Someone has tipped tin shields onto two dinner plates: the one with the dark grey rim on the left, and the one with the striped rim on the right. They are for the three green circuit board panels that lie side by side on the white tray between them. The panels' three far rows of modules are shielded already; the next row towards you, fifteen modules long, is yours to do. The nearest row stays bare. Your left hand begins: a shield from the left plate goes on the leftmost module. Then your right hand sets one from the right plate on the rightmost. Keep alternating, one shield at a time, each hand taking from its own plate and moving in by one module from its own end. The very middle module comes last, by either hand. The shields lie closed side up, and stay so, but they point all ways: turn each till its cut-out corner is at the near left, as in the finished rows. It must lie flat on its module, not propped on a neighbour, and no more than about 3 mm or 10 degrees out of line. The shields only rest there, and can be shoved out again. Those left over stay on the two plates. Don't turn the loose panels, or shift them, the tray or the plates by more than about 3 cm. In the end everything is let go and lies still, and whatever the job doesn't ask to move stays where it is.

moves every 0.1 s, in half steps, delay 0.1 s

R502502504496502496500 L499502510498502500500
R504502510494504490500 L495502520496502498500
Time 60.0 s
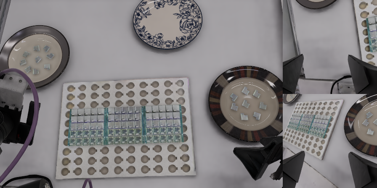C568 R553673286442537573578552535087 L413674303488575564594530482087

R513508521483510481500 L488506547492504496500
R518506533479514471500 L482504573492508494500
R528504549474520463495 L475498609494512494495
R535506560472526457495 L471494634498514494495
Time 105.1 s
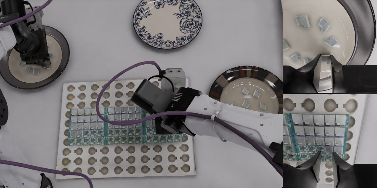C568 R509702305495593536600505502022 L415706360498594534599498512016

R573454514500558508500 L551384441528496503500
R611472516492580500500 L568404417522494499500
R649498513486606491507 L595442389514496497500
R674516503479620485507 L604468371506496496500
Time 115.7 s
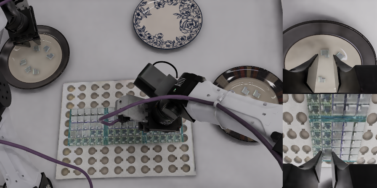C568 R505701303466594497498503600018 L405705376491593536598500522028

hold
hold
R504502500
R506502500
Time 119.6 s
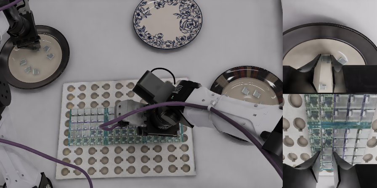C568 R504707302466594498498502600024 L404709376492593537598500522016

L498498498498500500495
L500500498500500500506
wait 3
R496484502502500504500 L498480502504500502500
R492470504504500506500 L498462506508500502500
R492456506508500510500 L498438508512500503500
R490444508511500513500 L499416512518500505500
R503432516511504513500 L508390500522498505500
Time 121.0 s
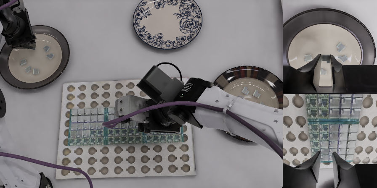C568 R505698304461592503500496600024 L406698370490591541597500523016

R629476548496526492500 L599430397510494498500
R640486545494528492506 L610456380506494496500
R646492543492530492500 L612468372506494496500
R648500543492532496500 L613480366506496496500
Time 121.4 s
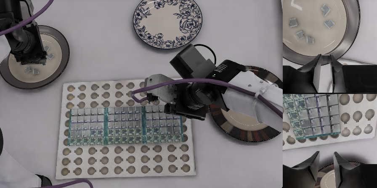C568 R524696313465593508515497599029 L420692350491591540598500522016

R646504543494534498500 L614488368506498496500
R638510543496534500500 L610498372506504498500
R630510546500532502500 L606510377504508498500
R616512544502528504500 L594524381500512498500
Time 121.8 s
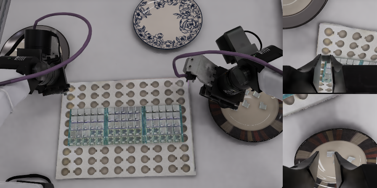C568 R551700322471595512537500593030 L440694325495592538599500515016

R604516545504526504500 L585532388496514500500
R584522540504522504500 L567530407494512500500
R568528535504518504500 L556526423496512502500
R543524522502510504500 L536514450
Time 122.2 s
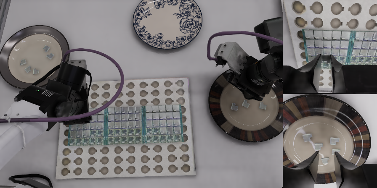C568 R565702328473595516549499587030 L451700310498594534600501503016

R525516515504506506500 L518506469502500502500
R508506510504502506500 L507496490506496500500
R502502506502500506500 L504490500506496500500
R500500506 L502490502506496498500
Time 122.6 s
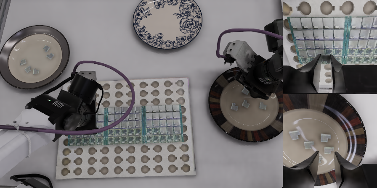C568 R569704329474595518552498585030 L454702304498595532600502500016

R502500504 L504488502506496498500
R502500504 L504488502506496498500
R502498506 L504488502506496498500
R502496506 L504490502506498500500
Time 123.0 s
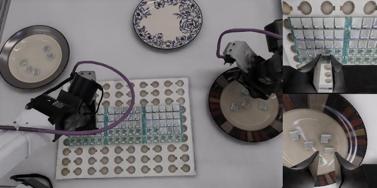C568 R569705330473595517552499586030 L454702304498595532600502501016

R500498504 L502494500
R498498502
R498498502
hold
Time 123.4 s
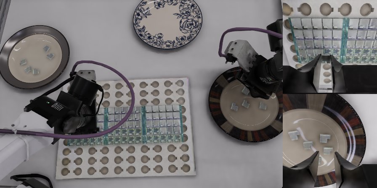C568 R569705330472594518552500585030 L455701305498594535600501502016

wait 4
R502506500 L502510496
R504512500502502500500 L502518496
R504516500 L504522496500502498500
R506522498 L508524504
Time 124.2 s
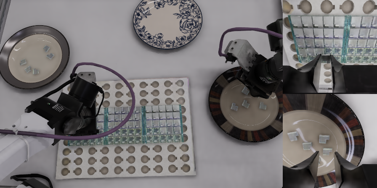C568 R569705331471594519552498585030 L454703303497594533600502501016

R506520496 L510520509
R504518496 L513518513504500496500
R504516494 L513514513
R502514494 L511512511
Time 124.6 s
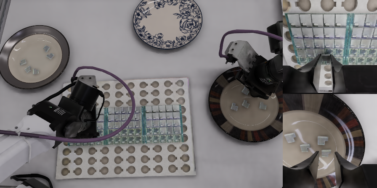C568 R570707331471594520552498585030 L454705303498594534600502501016

R502516492 L511510511
R502518492 L508508510
R503518490 L508506510
R502518492 L508506508
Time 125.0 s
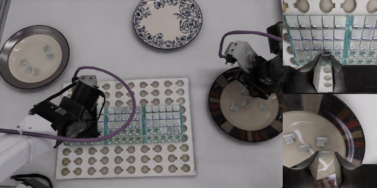C568 R570707331471594520552498585030 L455706303498594534600502501016

R502516492 L508506508
R502514492 L506504506
R502512492 L504502506
R501510490 L504500502
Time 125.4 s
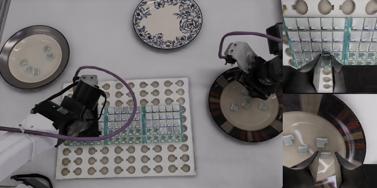C568 R570708331471594520552498585030 L455706304498594535600501501016

R501510490
R501510490
R502508492
R502506494
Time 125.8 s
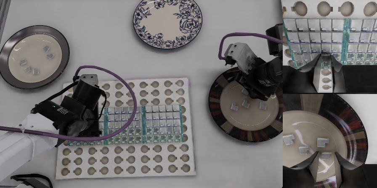C568 R570709330472594519552499585030 L456706304499594535600501502016

hold
hold
hold
hold
R502502500 L500500498500500500514
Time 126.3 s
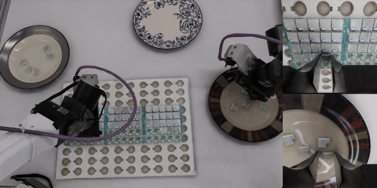C568 R570710330472594519552499585030 L456706304499594535600501501016

L498500500500500500506
L498500500
L498500500500500500495
hold
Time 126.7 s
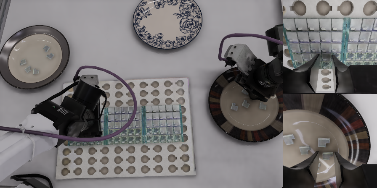C568 R570710330472594519552499585030 L456706304499594535600501501022

hold
R500502500500500500495
R500500500500500500495
R500500500500500500492
R498500498498498500492
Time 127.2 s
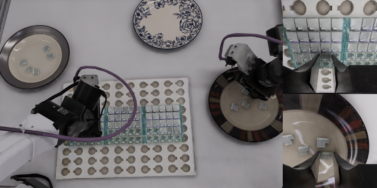C568 R570710331472594520553498585025 L456706304499594535600501501022

R498500496498498500492
R498500496498498500492
R498500494498500500492
R498500494498500500495
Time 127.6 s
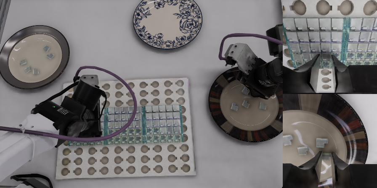C568 R570710331472594520553498585018 L456707304499594535600501501022

R498500494498500500495
R498500494498500500506
R498500496
R500500496
R500500496
R500500496
R500500496
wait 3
R498484504504500502500 L504484508508500496500
R499470510510500501500 L509468514516500491500
R499458514514500501500 L509460518517500489500
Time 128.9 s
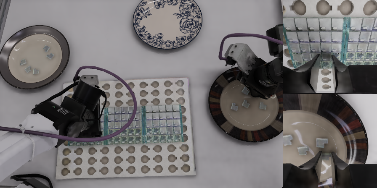C568 R570710330472594519553498585018 L456706304500593536600500501022

R497448518518500501500 L509460520517500489500
R497446526518508503500 L492466532512500493500
R499450526516516503500 L478470547508500498500
R501462520510532503500 L454468580502502502500
